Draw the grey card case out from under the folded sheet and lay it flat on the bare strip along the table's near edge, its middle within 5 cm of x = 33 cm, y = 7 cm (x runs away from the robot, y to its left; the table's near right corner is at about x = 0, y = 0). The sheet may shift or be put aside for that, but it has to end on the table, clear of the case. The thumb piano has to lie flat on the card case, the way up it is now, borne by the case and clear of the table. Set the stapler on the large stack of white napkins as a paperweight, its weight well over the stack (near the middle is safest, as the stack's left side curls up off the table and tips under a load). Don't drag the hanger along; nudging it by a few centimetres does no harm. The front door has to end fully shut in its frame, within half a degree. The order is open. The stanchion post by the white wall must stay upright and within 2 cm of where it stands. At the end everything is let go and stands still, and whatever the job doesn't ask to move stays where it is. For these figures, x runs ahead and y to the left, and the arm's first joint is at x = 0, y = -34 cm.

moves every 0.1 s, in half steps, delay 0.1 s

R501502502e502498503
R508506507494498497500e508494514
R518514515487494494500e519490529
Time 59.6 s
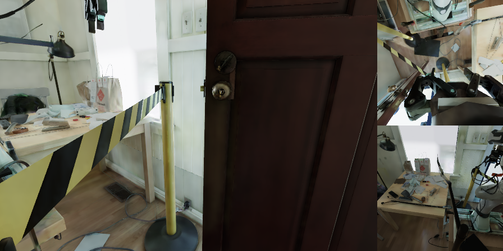C516 R424466418491600497433497574088e344398337

R529522527481490490500e530482549
R541532543473486485500e548478572
R554540562467482482500e562476593
R561552578461478481500e577476615
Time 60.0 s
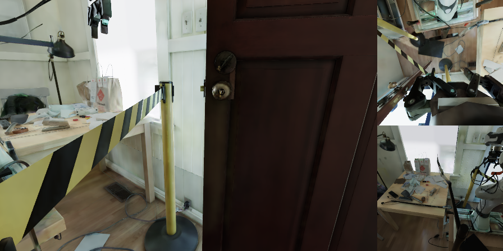C516 R426470420496599487429506570088e348396342

R563564598461474481500e590482630
R562578617461470481500e601492645
R557594633462464482500e611504653
R549610650466458485500e617520661
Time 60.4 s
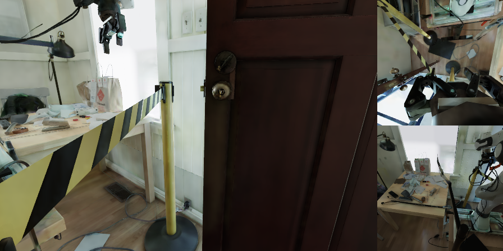C516 R433480433509594468421526555088e358394358

R532628666470454487500e624538664
R514644681474452492500e626558665
R488658693482450497500e627576662
R464668700490450503500e627594653
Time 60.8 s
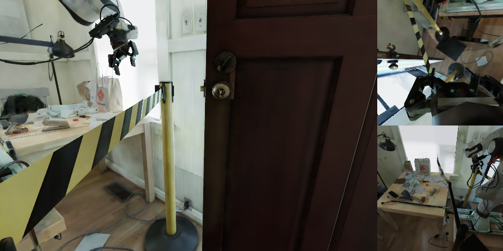C516 R435500455526587457412539527088e374398380

R444676700499452510500e625612643
R424676698507456517500e618626631
R405672692515460522500e611640618
R391662684519466526500e602648605
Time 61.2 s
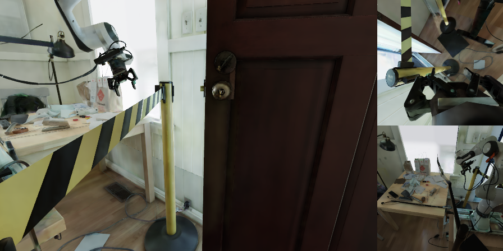C516 R423526482534587463407537500088e389412400

R383650675524472530500e591656591
R380634665526480534500e581660578
R382618653527488535500e570660566
R390600639527494535500e560656553
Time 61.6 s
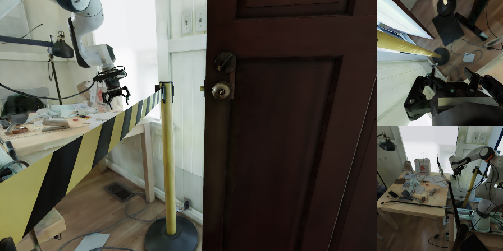C516 R404548505528593478404525486088e401432413

R401586625527500535500e549650541
R417572612526504534500e540640530
R432560599524508530500e531626522
R446548584522510527500e524610514
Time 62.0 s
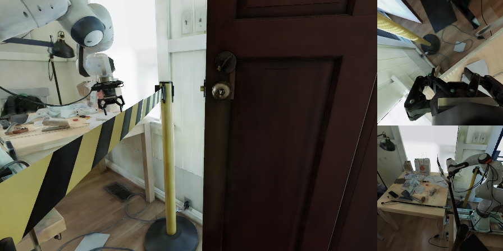C516 R388561522514599490402512484088e407451420

R459538569518510524500e517592509
R471526554515510519500e512572505
R483516539510508513500e508550502
R493506527507508508500e505530501
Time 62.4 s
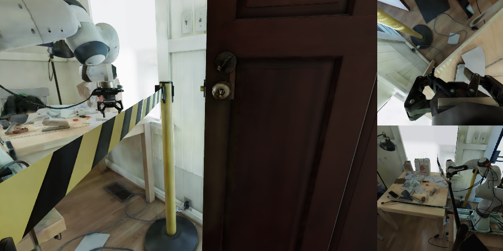C516 R381567530503600497401502487088e410464422

R499500519505506504500
R503496514505504501500
R504494511
R505494509
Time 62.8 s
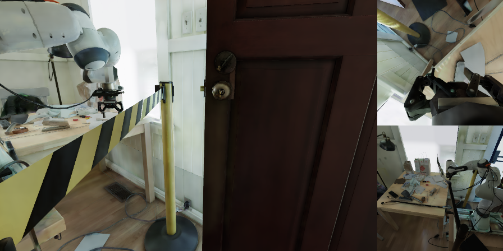C516 R380568532500600498401500489088e410467422

R505494509
R504496507
R502498503
hold
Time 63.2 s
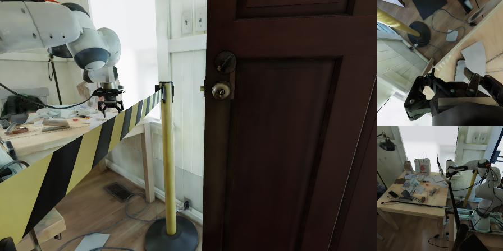C516 R381567533500600500401500490088e410467422

hold
hold
hold
hold
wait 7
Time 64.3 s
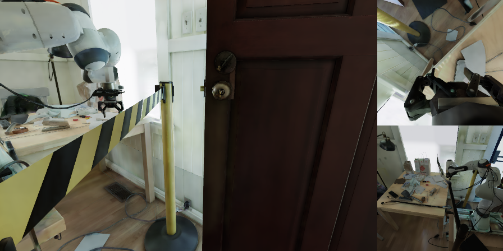C516 R380567533500600500401500490088e411467422

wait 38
R505510488
R510522478
R515530466499498498500
R518534462
R516532463
R513528467
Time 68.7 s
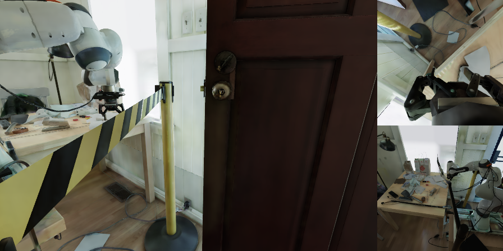C516 R384573527501600498401501489088e413467419

R508520474
R503518485
R498516497
R495514503
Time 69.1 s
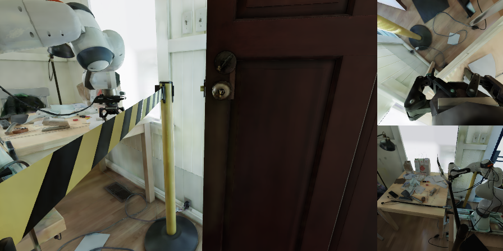C516 R385576523501600498401501489088e416468417

R494514506
R493514508
R493514508
R493516508
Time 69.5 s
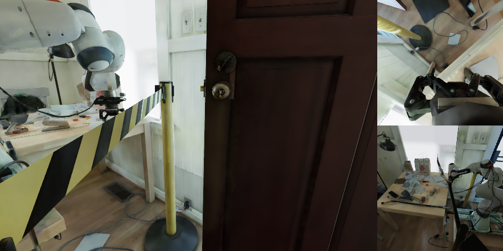C516 R386578523502600498401502489088e416468417

R493514508
R492514509
R490512510
R488510511
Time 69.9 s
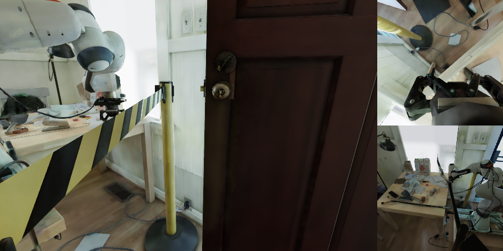C516 R387579522502600498401502489088e416468417

R488508511
R488506511
R488506511
R492504509
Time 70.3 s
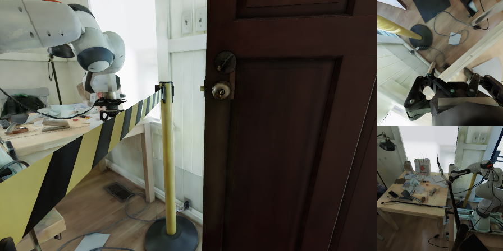C516 R386580523502600499401502489088e416469417

R493502508
R497502506
R497502506
R499502505
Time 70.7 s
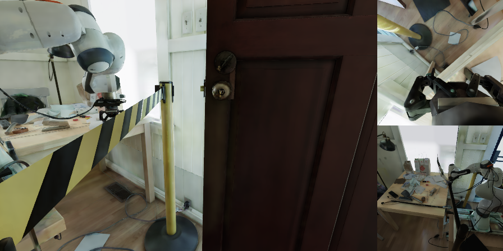C516 R385580523501600500401501489088e416469417

R500502504
hold
hold
hold
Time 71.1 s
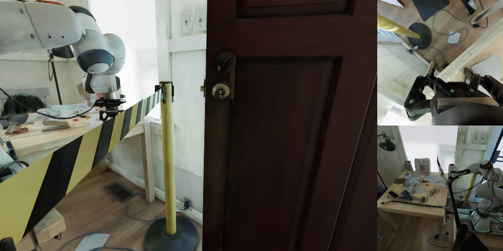C516 R385580524501600500401501489088e416470417

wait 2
R500496496
R500490496499502498500
R500490496
R500490496
R500490496
R500490496
R500490496
R501492495
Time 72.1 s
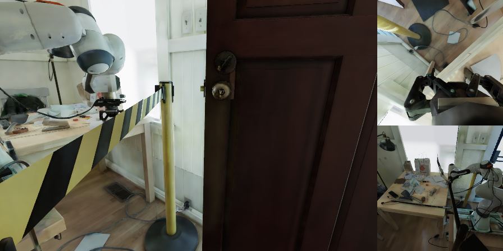C516 R385580524501600500400501490088e416470417

R501494495
R502496496
R502496496
R502496496
R504496495
R504498495
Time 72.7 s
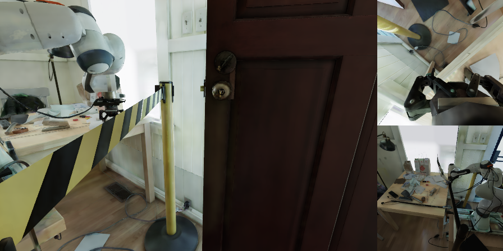C516 R384579524501600500400501491088e416470417

R504498495
R502500496
R503502498
hold
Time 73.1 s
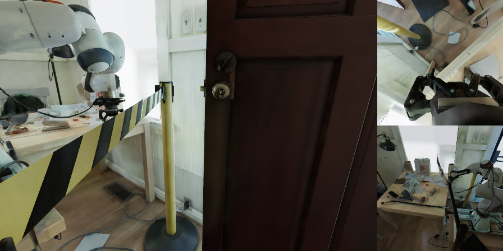C516 R385579523501600500400501490088e416469417

hold
hold
R488502500
R476502498
R465502499
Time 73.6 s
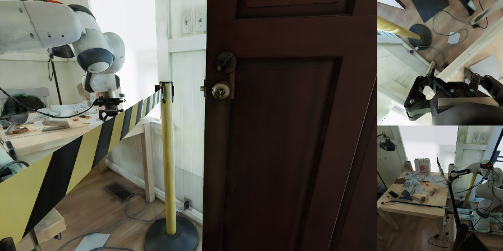C516 R385579523501600499400501490088e416469417

R459500500
R458498503
R457496506
R457496506
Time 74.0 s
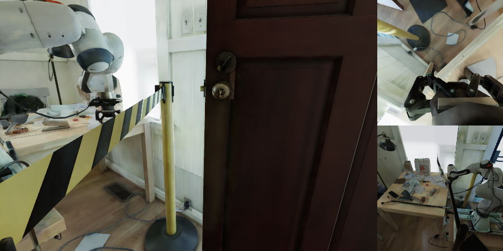C516 R379580521501600499400501490088e416469418

R458496508
R458496508
R457496509
R457496509
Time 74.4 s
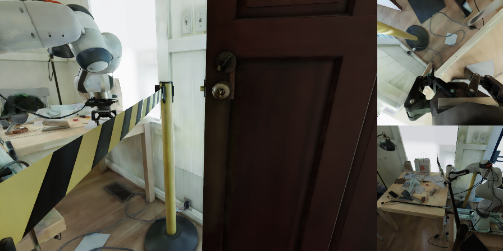C516 R374580521501600498400501490088e414469419

R456496507
R456496507
R455496510
R467498519
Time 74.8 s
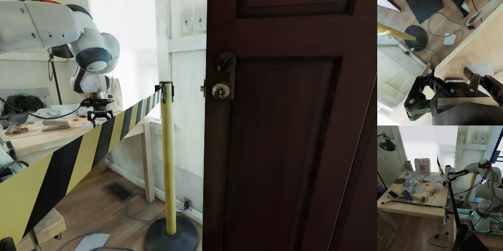C516 R368580520502600498400501490088e413468420

R476498527
R486498536
R490498543
R492500546
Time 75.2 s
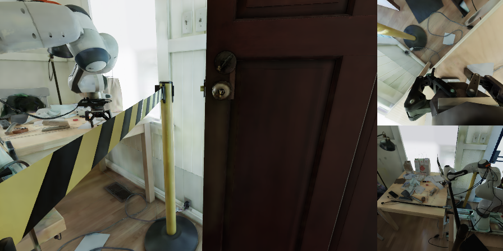C516 R365579521502600499401502490088e411468421

R489504545
R488506544
R487510542
R488514539
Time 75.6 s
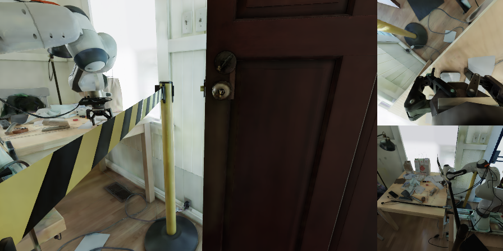C516 R365578526503600501400503491088e409469423

R489516536
R487516530496496505500
R488516528496496505500e467518523
R488516528497496506500e467518523
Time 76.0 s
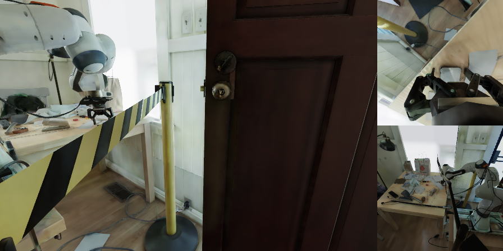C516 R365578529504600502400504491088e406470425

R488514528497498506500
R489512525499498505500
R489510520499496505500
R488512516499496505500
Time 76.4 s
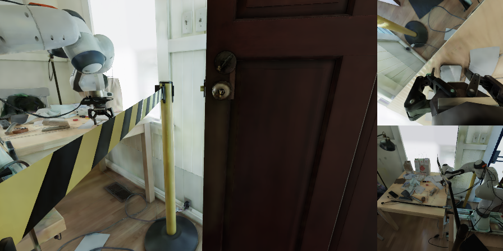C516 R365578531504600501400504491088e404470427

R489512513499496505500
R488512511497498506500
R488512511497498506500
R490510510499498505500
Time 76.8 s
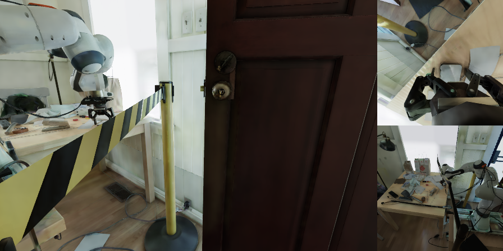C516 R365578532503600500400503491088e403470427

R491510508
R493508504
R497506502
hold
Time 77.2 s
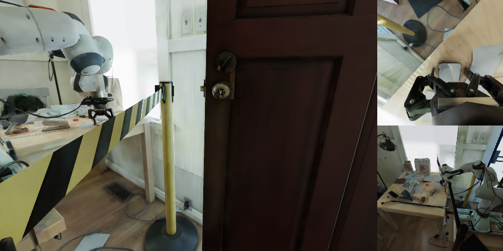C516 R364580533502600500401502490088e402472428

hold
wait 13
R501494495
R504490491499500503500
R505490493
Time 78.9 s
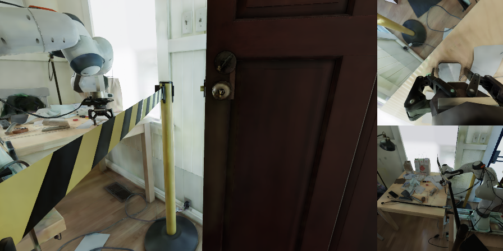C516 R363580533501600500401501490088e402472428

R505490493
R504492495501500502460
R502492496501498502460
R501494497500498500460
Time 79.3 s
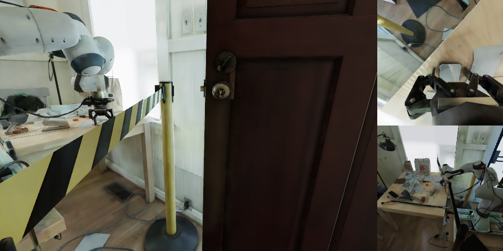C516 R364579533500600500400500491080e403472427

R500498496500498500460
R499502494498498501460
R499504494498500501460
R500504496498500501460
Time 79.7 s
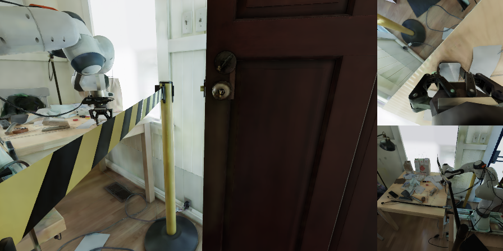C516 R364578533500600501400500490063e403471427

R500504496498500501460
R500504496
R500504496
R500504496
R500504496
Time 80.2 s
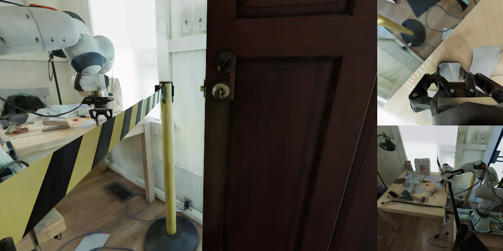C516 R364578533500600500400500490063e404471427

R501496495
R500490493
R504486484
R508482477
R514480471
R517478469
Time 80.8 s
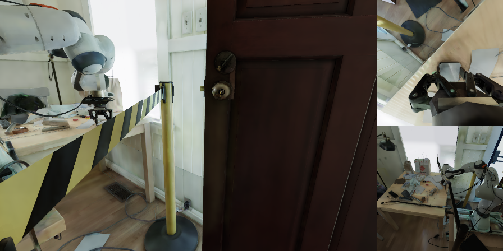C516 R364578530499600499401499489063e405470426

R517474474
R517468477
R509454488504502495490
R502442496504504495490
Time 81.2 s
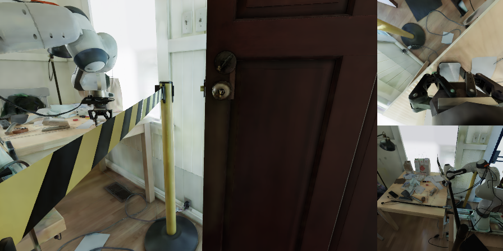C516 R366577525498600498401498488063e409468423

R500446504504504495490
R501456506504504495490
R504470507503504494490
R506476506501506495490
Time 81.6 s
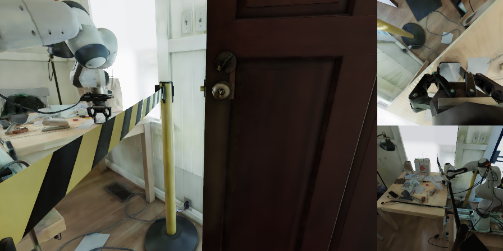C516 R366573524498600499401498488063e411465421

R507480508502506496490
R508480509502506496490
R508480509502504496490
R506484506
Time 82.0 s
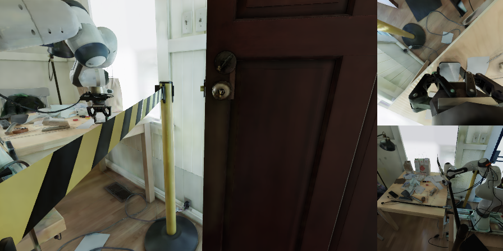C516 R366572524498600499401498489063e411464421

R504492502
hold
hold
R500504500
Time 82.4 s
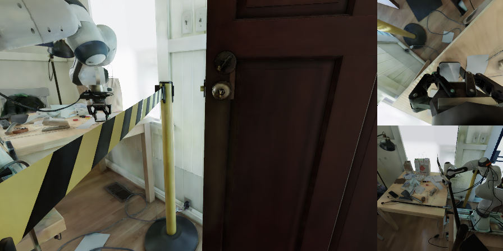C516 R366570525500600500400499490063e410463421

hold
hold
hold
hold
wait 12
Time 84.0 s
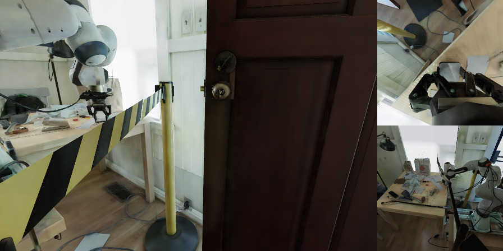C516 R366570525500600500401500490063e410463421

hold
R481498479500508500490
R462498457500514500490
R447498440500518500490
R441494428502520499490
R444490422503520498490
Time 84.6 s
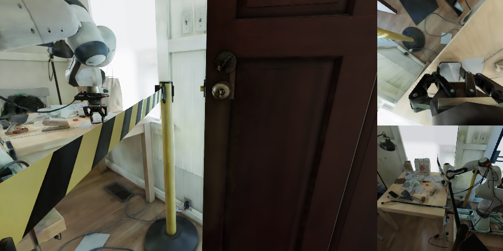C516 R360572520499600498400499497063e411463421

R450486420503520498490
R451484418503520498490
R452484417503522498490
R454484420503522498490
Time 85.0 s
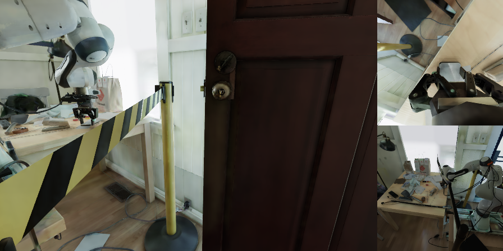C516 R350572510499600498400499508063e412460419

R453484418503522498490
R451484418503522498490
R454484420502520496490
R453484421502520496490
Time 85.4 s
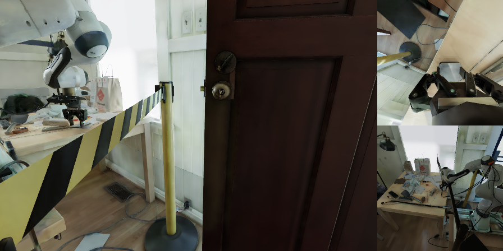C516 R341572499499600498402499520063e413456417

R453484421503522498490
R455486425503522498490
R459490429503520498490
R464494437503518498490
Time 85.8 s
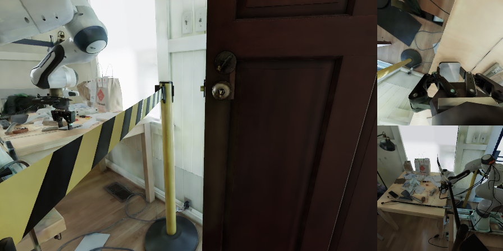C516 R332571488499600498405500531063e412453417

R469496446503516498490
R480496461503512498490
R489504476503506498490
R497510486503504498490
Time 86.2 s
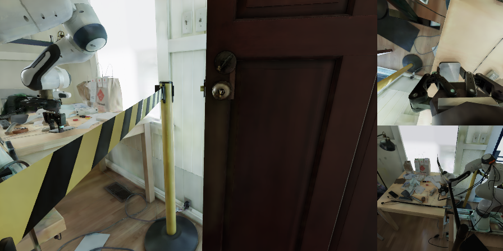C516 R327572480499600498408500538063e412452417

R500516493
R500520496
R500520496
R498520497
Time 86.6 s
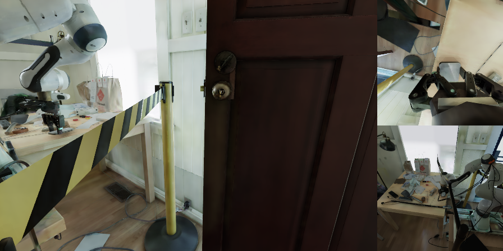C516 R327574479500600499408500539063e412453417

R497520499
R496518500
R497514502
R495510503
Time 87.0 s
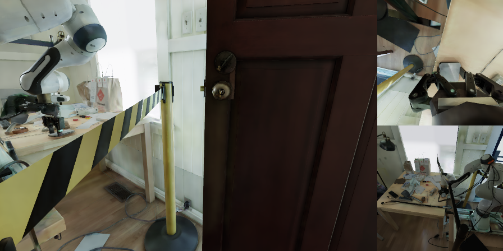C516 R327577478500600499408501539063e411453418

R496506505
R496506505
R496506505
R496506505
R496504505
